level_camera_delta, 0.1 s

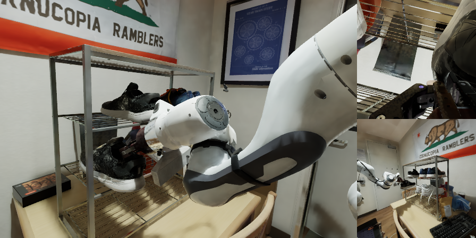R -143 194 534, -61 46 64, -62 23 -75, 10. Camera 541, 1 16 99, 100 -6 0

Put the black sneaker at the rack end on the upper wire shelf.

R536493491501503495490
